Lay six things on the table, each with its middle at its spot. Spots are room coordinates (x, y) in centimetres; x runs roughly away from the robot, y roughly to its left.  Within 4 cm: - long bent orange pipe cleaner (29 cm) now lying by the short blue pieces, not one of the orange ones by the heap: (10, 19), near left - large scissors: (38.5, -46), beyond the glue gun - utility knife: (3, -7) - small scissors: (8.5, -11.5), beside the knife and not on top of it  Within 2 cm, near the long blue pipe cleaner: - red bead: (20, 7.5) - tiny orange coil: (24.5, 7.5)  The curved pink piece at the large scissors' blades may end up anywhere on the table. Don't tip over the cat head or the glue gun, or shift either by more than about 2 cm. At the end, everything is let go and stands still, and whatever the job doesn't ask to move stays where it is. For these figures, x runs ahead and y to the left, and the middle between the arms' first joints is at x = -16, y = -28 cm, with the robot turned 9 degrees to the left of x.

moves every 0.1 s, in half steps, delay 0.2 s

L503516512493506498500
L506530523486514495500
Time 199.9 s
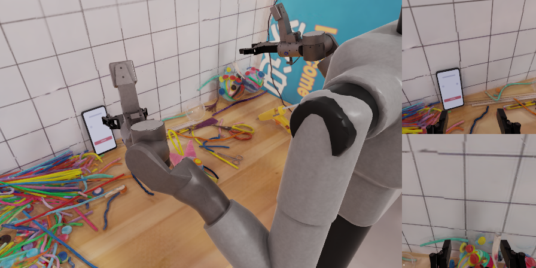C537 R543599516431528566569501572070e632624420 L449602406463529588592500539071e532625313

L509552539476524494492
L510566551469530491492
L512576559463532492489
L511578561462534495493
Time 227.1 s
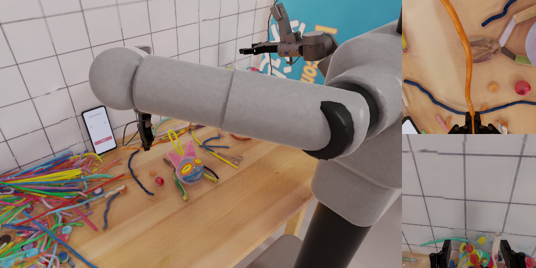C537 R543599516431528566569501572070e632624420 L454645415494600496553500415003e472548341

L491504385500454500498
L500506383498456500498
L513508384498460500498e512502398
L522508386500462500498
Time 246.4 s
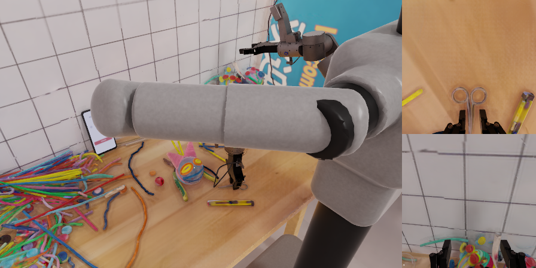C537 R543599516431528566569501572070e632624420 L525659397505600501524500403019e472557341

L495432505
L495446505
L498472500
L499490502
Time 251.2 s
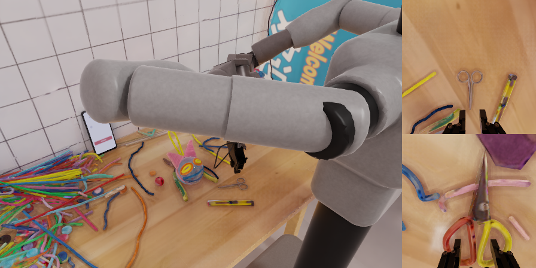C537 R538661464510599496533501594042e601556465 L524645397505600502525500403019e471549338

R500512502
R500500500
R500500500
hold
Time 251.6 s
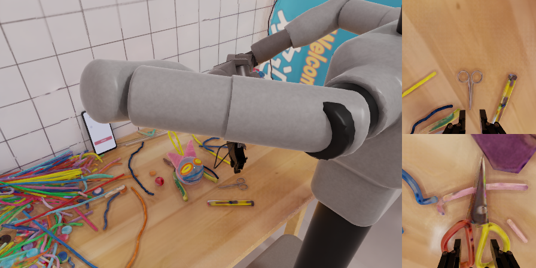C537 R537661465509600496533501594041e600555465 L524645397505600502525500403019e471549338

hold
R500500500500500500460
R500500500500500500460
R500486500500500500473
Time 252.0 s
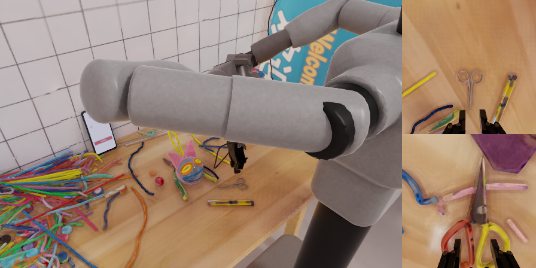C537 R537661465509599496533500594028e600555465 L524645397505600502525500403019e471549338

R500472500500500500476
R503458505500500502476
R508452508500500502476e511448502
R511456510e508448498
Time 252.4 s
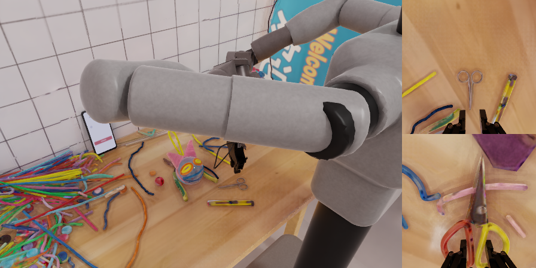C537 R538657464509600496533501594025e600552465 L524645397505600502525500403019e471549338

R509462512
R505480505
R503494503
hold
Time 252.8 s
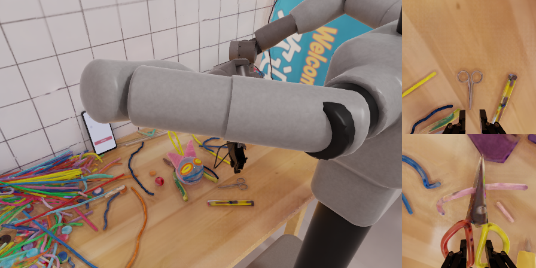C537 R539650466509600496533501594025e602545465 L524645397505600502525500403019e471549338

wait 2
R511488510498496499490
R519476518498490500490
R526456531499486502490
R533444535496482501490e538454505
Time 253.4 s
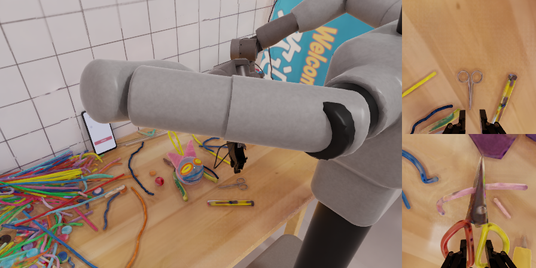C537 R542648468510599496529501596025e605543466 L524645397505600502525500403019e471549338

R540438548497480503490e532426494
R550432560500476500490
R555438567502476500490
R556448562500476502490
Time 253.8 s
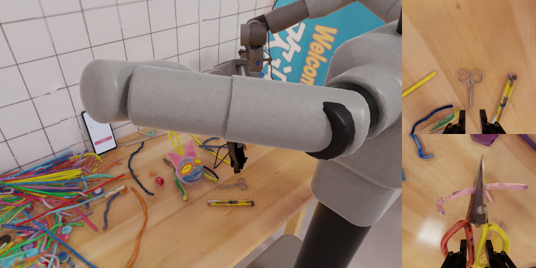C537 R550637476510599495513504599025e613535467 L524645397505600502525500403019e471549338

R563470565499476502490
R566484570500476500490
R566512570503480497490
R562532567504482499490e544530518
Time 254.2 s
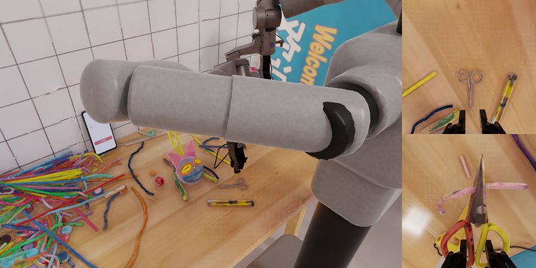C537 R563630489510599496494505600025e622529468 L524645397505600502525500403019e471549338

R558552560502486500490e547552524
R549564548500490502490
R541570542500488502490
R537572542502490500490e520560516
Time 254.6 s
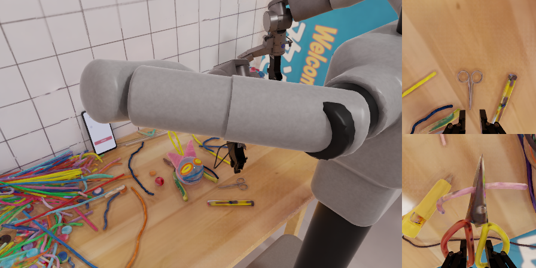C537 R574639503511599500481502598025e629534470 L524645397505600502525500403019e471549338

R520570530501494498490e510568514
R496568509498496500490
R479558497
R473550492e480550503
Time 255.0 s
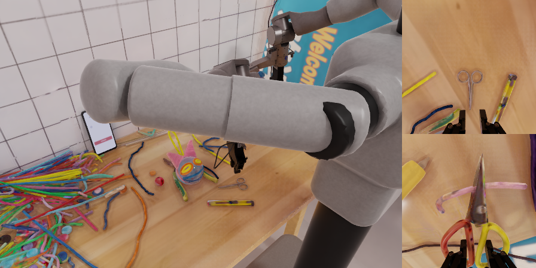C537 R578651509511599502476500597025e631543472 L524645397505600502525500403019e471549338

R479538491e492546502
R490530492
R498516499498502500514
R498504500500500502513
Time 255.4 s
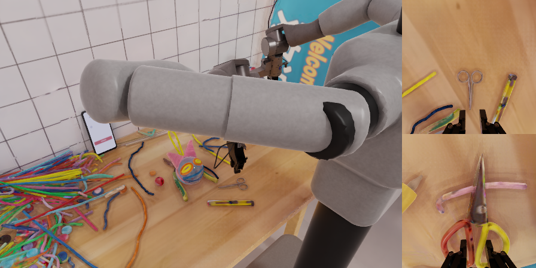C537 R575661508511599502475501597025e627552473 L524645397505600502525500403019e471549338

R496500499500500502511
hold
hold
hold
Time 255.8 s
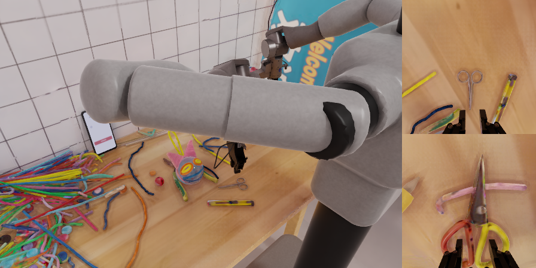C537 R574661508510599502475500597037e627553473 L524645397505600502525500403019e471549338

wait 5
R500484500
R500466500
R500444502
R501434504
R499442504
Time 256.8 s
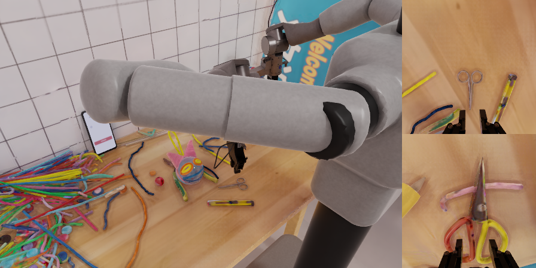C537 R574655508510599501476501597037e629550473 L524645397505600502525500403019e471549338

R501454504e518488500
R503476503e515500501
R498492500
hold
